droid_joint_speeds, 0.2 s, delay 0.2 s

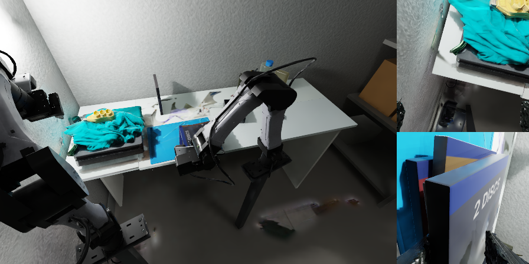R joints 80 104 52 -45 59 5, 190 -81 63, 83 -23 -51, 50 -9 86, 39. L joints 12 77 99 -84 6 10, 275 357 314, 48 1 -88, 1 -100 -1, 94. Camera -275 158 669, 62 -33 -72, -47 -88 0

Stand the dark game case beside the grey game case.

[-0.05, -0.19, 0.22, -0.30, 0.02, -0.10, 1.00, 0.00, 0.00, 0.00, 0.00, 0.00, 0.00, 0.00]
